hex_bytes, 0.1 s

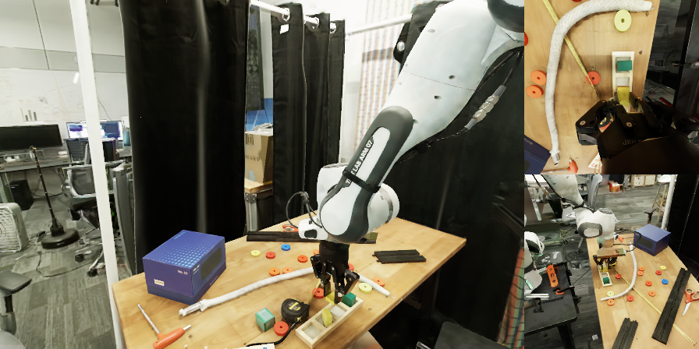R 169 478 574, 1 100 -3, 60 -3 -80, 27. Camera 541, -1 25 97, 100 3 0

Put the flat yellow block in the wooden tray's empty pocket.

80A81181F800800800FF8
